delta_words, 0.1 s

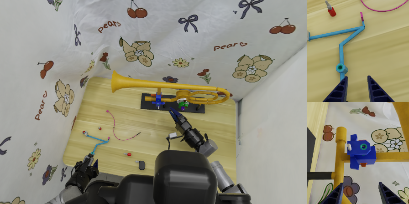R 111 1124 457, -65 0 76, 0 -100 0, 49. L -308 1230 206, 19 66 73, 92 15 -37, 29. Camera 1292, 1 91 41, 100 -1 0

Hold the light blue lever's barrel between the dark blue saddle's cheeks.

R right 0 close 1 L left 21 down 7 near 19 tipnear 4 ccw 3 tipright 2 open 1
